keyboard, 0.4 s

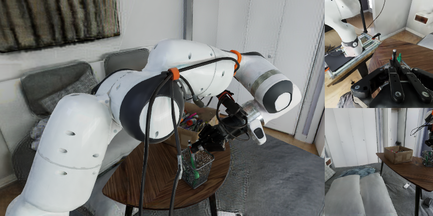R 89 429 552, -87 47 -14, -13 5 99, 7. Camera 581, -1 46 89, 100 3 0

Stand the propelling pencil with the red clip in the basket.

> f14 x7
